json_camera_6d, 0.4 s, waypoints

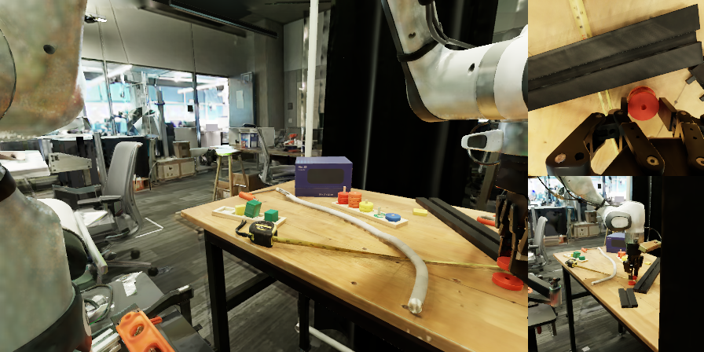R 397 133 415, 2 98 20, -44 19 -88, 36. Camera 267, -2 -98 -21
{"arm": {"position": [0.397, 0.133, 0.415], "rotation": [0.898, 0.067, -0.434, -0.439, 0.189, -0.879], "gripper": 0.036}}

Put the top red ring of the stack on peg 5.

{"arm": {"position": [0.363, 0.067, 0.469], "rotation": [0.868, 0.091, -0.488, -0.496, 0.210, -0.843], "gripper": 0.022}}
